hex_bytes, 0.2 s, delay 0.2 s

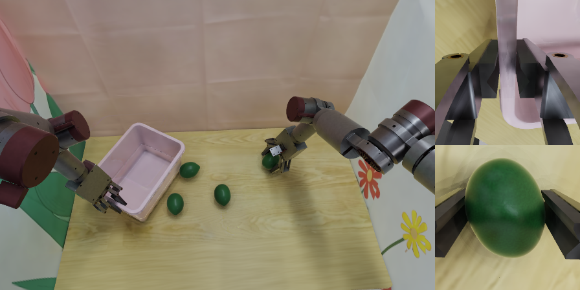R 187 974 572, -28 95 12, -40 -23 89, 57. L -294 873 361, 22 98 0, 47 -11 87, 12. Camera 993, 0 83 55, 100 0 0

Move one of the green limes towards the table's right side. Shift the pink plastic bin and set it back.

7EE8018017E87F77F31E8800800800800800800FFF
